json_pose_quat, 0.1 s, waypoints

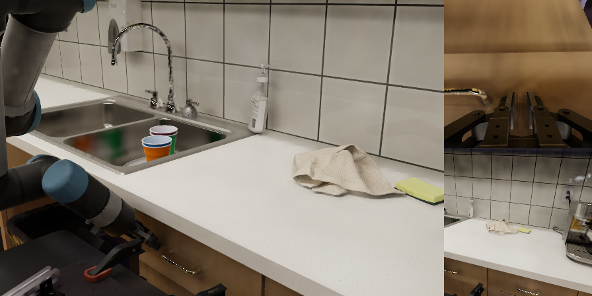R 303 -331 -105, 68 -1 -73, 1 100 0, 14. Camera -258 -1106 429, 68 67 -31, 70 -71 0
{"arm": {"position": [0.303, -0.331, -0.105], "rotation": [0.365, 0.002, 0.931, -0.003], "gripper": 0.014}}

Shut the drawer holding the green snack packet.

{"arm": {"position": [0.307, -0.331, -0.105], "rotation": [0.358, 0.002, 0.934, -0.002]}}
